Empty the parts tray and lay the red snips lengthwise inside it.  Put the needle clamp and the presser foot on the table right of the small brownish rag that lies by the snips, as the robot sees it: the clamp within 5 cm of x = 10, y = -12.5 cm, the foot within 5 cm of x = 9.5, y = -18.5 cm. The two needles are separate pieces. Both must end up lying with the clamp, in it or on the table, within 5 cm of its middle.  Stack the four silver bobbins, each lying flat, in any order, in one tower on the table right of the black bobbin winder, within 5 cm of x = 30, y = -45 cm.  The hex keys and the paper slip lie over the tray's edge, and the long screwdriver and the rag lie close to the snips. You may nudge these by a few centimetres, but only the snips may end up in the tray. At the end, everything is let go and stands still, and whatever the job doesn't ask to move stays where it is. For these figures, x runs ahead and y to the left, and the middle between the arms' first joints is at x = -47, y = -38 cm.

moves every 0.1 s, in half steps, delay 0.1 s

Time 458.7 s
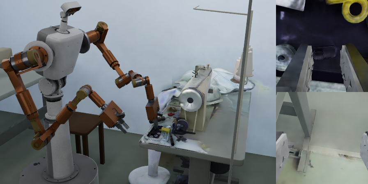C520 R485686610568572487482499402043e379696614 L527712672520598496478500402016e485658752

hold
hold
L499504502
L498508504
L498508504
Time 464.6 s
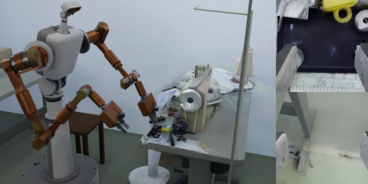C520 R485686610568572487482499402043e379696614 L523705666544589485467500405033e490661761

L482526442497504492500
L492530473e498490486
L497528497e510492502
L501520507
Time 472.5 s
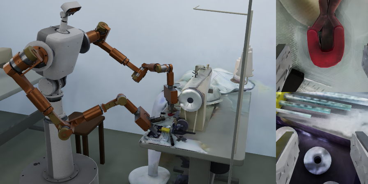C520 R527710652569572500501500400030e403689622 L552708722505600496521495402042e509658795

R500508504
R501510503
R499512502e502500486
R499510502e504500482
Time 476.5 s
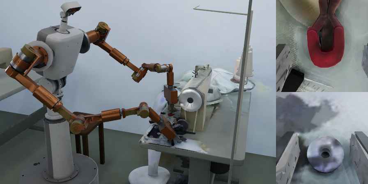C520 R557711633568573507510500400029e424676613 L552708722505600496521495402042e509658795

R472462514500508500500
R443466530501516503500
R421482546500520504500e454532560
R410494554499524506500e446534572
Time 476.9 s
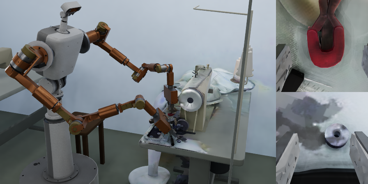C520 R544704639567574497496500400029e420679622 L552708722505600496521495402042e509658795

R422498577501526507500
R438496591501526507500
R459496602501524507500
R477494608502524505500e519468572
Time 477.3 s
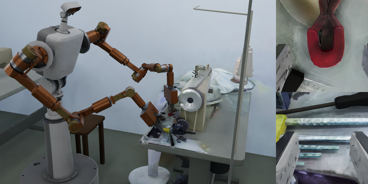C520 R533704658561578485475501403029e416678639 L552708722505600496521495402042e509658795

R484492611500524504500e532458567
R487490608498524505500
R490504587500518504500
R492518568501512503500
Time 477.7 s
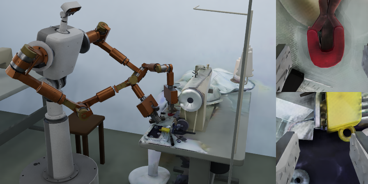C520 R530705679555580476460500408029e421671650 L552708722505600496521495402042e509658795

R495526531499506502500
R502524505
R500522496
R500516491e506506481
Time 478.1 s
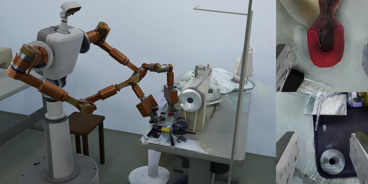C520 R529710681554580475459500409029e422669652 L552708722505600496521495402042e509658795

R501508494e508502482
R500502496
hold
hold
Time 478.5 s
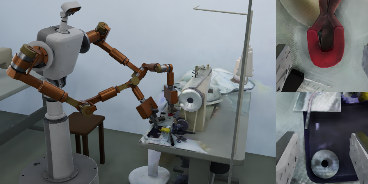C520 R529711680554580475459500409029e423670650 L552708722505600496521495402042e509658795

hold
hold
R500502500500502500470
R501504498500502500470
R499504497500500500492
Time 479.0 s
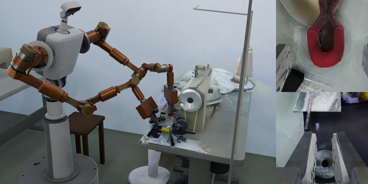C520 R529711680554580475458500409000e423670650 L552708722505600496521495402042e509658795

R499506497
R499508497
R501510498
R500510500e506500487
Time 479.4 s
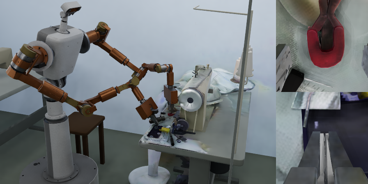C520 R529712680554580475458500409000e423670649 L552708722505600496521495402042e509658795

R500512500e506502485
R501512498
R501510498
R500510500
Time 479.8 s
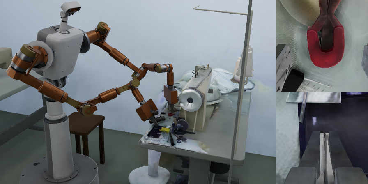C520 R529715680554580475458500409000e423670648 L552708722505600496521495402042e509658795

R500512500
R500510500
R500500500
R500500500
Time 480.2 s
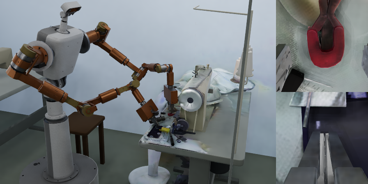C520 R530715680556579475458500409000e423670647 L552708722505600496521495402042e509658795

R498504499
R498500499
hold
R499504497
R499506493
R499502487
R498502479
R498502479
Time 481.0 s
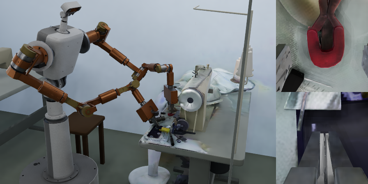C520 R530715678556579475459501409000e423671646 L552708722505600496521495402042e509658795

R498502479
R497488488
R498474495
R497474503500490500531
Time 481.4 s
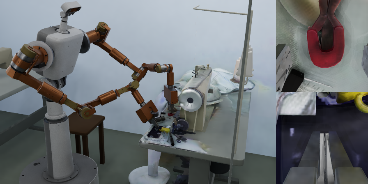C520 R529714675554580474458499409000e422673644 L552708722505600496521495402042e509658795

R494476508500482500531
R496492505501490498515
R498508499500496500500
R500504500e505500489
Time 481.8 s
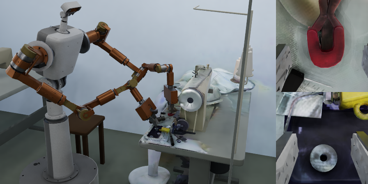C520 R528711676556580479466500406031e421674642 L552708722505600496521495402042e509658795

hold
hold
hold
hold
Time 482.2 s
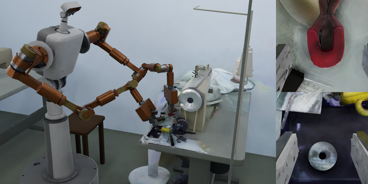C520 R528712676556580480467499406031e422674641 L552708722505600496521495402042e509658795

R502504501
R500510500502500501500
R500512500
R500508500
R500506500
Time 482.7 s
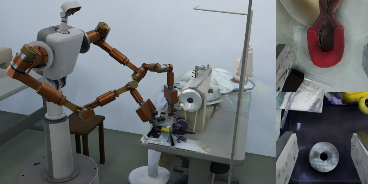C520 R528713676556580480467500406031e422674641 L552708722505600496521495402042e509658795

R502510501
R500512500
R500506500
R500506500
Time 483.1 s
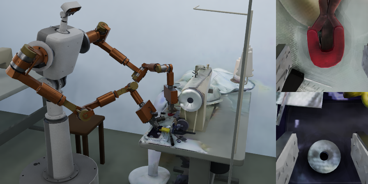C520 R528715676556580480466500406031e421675641 L552708722505600496521495402042e509658795

R500510500
R500510500
R500506500499502502483
R500502500499502502483
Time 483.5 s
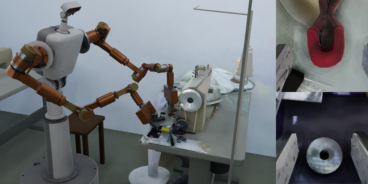C520 R529717675556580479466500406020e421675641 L552708722505600496521495402042e509658795

R500500500500500500494
R500500500500500500494
R500500500500500500494
R500500500500500500504
R500484500
R500466500
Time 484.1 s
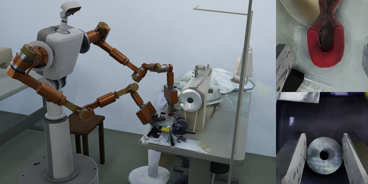C520 R528715675555581479466499406020e422674640 L552708722505600496521495402042e509658795

R506450485
R512436473500496500500
R523454438500484500500
R530478406501476498500
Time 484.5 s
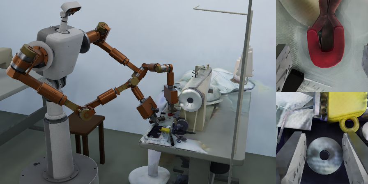C520 R532704667557581485475500403020e424674632 L552708722505600496521495402042e509658795

R535490391501476498500
R536494393500474500500
R542492396500472500500
R548490397501472498500e506496437
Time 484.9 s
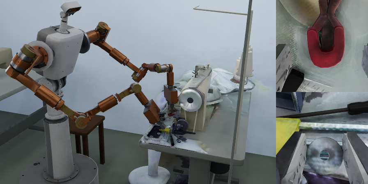C520 R540702644559580497496499400020e426675616 L552708722505600496521495402042e509658795

R550492411501476498500e510490458
R550494426501480498500
R537508455500488500500
R530514482
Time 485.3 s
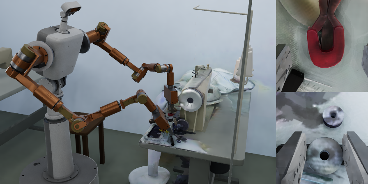C520 R549702631560580504508500400020e428673609 L552708722505600496521495402042e509658795

R520514500e508494521
R513512501e502498525
R507506503
hold
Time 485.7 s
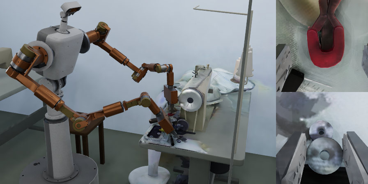C520 R552705631559580505509500400020e430671610 L552708722505600496521495402042e509658795

hold
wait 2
R506506501
R514512504
R515514505
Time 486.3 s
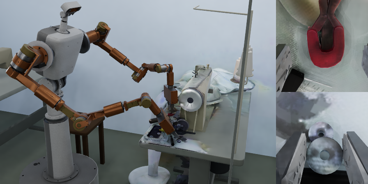C520 R554707632560580505508500400020e431670611 L552708722505600496521495402042e509658795

R516514503
R518514504e507492523
R517514505e508492526
R510512507
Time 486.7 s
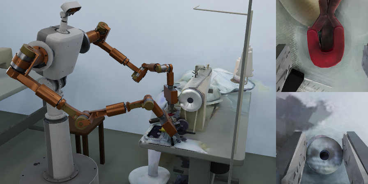C520 R557710632560580505509500400020e432669613 L552708722505600496521495402042e509658795

R504512502
R502506501500498500514
R500500500500498500509
Re499502513
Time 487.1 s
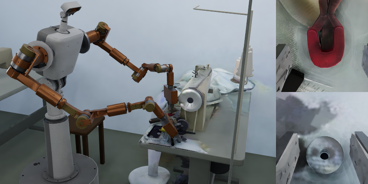C520 R558711633559580505509500400030e432668615 L552708722505600496521495402042e509658795

Re498502514
hold
hold
hold
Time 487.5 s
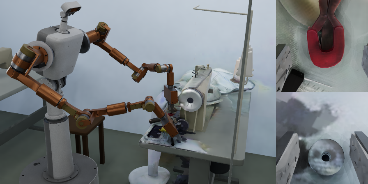C520 R558710633560580506510500400029e432668616 L552708722505600496521495402042e509658795

hold
R500482500
R500464500
R469466517499512497500
R438470536498522495500
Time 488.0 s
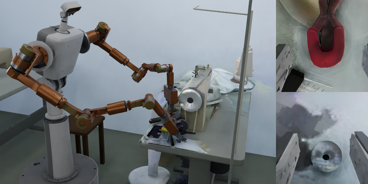C520 R554703634562579501503499400029e428672620 L552708722505600496521495402042e509658795

R417488555499528493500
R408500560499534493500
R411502572499534493500
R420500583499532493500
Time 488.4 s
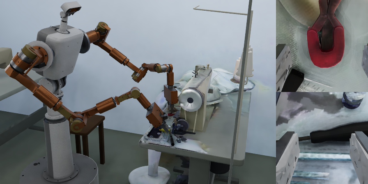C520 R535702648564575484477499403029e416679634 L552708722505600496521495402042e509658795

R430502589499532493500
R438502591499532493500
R463520560498518495500e490500522
R484540530499508497500e505506483
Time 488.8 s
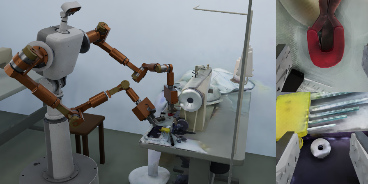C520 R525704665564572474461501408029e409681645 L552708722505600496521495402042e509658795

R499532497
R508518492
R509512489
R508510486e518500469
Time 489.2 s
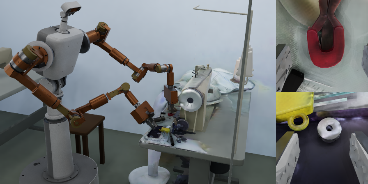C520 R525710663563572471458500409029e411681641 L552708722505600496521495402042e509658795

R505506493e517498472
R503500497
R501500498
hold
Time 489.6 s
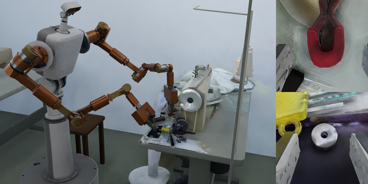C520 R526711662563572471458500409029e412681638 L552708722505600496521495402042e509658795

hold
R502502496
R504506495
R504508495
R506508496e512498483
R506510496e513498480
R507506494
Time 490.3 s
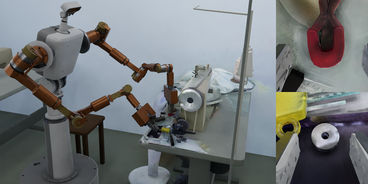C520 R527713661563572471458500409029e413681637 L552708722505600496521495402042e509658795

R506508496
R506508496
R503506497
R505506498
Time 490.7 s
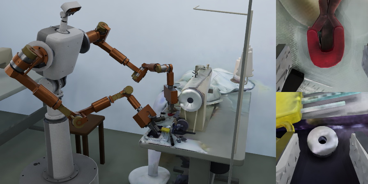C520 R528714660563572471458500409029e415681635 L552708722505600496521495402042e509658795

R508508497
R506508496e510498487
R503508497e510498487
R506508496
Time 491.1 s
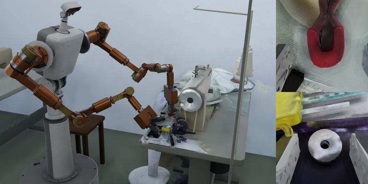C520 R530716660563572471458500409029e415680634 L552708722505600496521495402042e509658795

R506506496
R503502499500500500485
R500502500500500500485
R500500500500500500494
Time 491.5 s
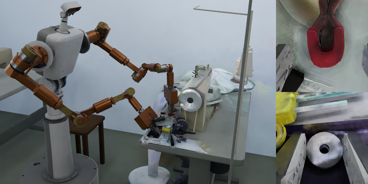C520 R530717660563572471458500409020e416680634 L552708722505600496521495402042e509658795

R500500500500500500494
R500500500500500500494
R500500500500500500504
R491486505
R483472508
R493454495
R505438485500496500500
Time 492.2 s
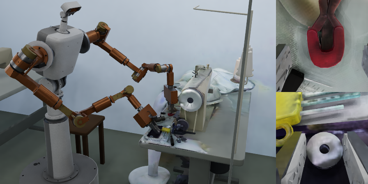C520 R528711660563572471458500409020e417680631 L552708722505600496521495402042e509658795

R527450453500478500500
R548466421500462500500
R554476402500458500500
R554482403500456500500
